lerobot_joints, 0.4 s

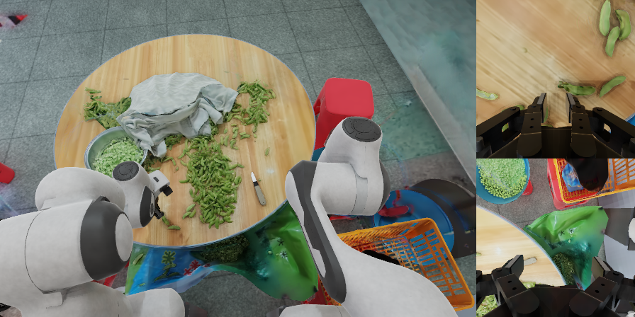R joints 0 -42 0 -154 1 111 45, 325 -226 304, 0 1 -100, -100 0 0, 85. L joints 16 2 -5 -163 2 165 8, 358 303 47, 1 1 -100, -69 -72 -2, 26. Camera 6 -21 1063, 50 3 -87, 4 -100 -1
{"right_j1.pos": -0.4, "right_j2.pos": -41.8, "right_j3.pos": 0.5, "right_j4.pos": -153.6, "right_j5.pos": 0.9, "right_j6.pos": 111.5, "right_j7.pos": 44.6, "right_grip.pos": 100, "left_j1.pos": 16.5, "left_j2.pos": 1.8, "left_j3.pos": -5.2, "left_j4.pos": -162.7, "left_j5.pos": 2.5, "left_j6.pos": 165.2, "left_j7.pos": 8.3, "left_grip.pos": 30}

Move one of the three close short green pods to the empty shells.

{"right_j1.pos": -0.4, "right_j2.pos": -41.8, "right_j3.pos": 0.5, "right_j4.pos": -153.6, "right_j5.pos": 0.9, "right_j6.pos": 111.5, "right_j7.pos": 44.6, "right_grip.pos": 100, "left_j1.pos": 10.4, "left_j2.pos": -1.5, "left_j3.pos": -10.7, "left_j4.pos": -164.4, "left_j5.pos": -1.4, "left_j6.pos": 162.7, "left_j7.pos": 7.5, "left_grip.pos": 30}
